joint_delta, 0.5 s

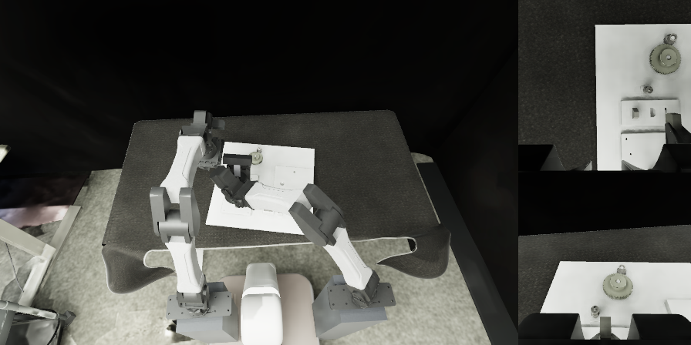R joints 52 129 94 -6 54 35, 432 100 79, 91 -15 -39, -16 -99 1, 9. L joints -6 113 102 -57 3 4, 424 204 134, 37 -9 -93, -18 -98 2, 33. Camera -164 48 996, 55 -1 -84, -5 -100 -3

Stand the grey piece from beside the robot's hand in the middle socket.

R506499506497511505491 L500516525498494490500
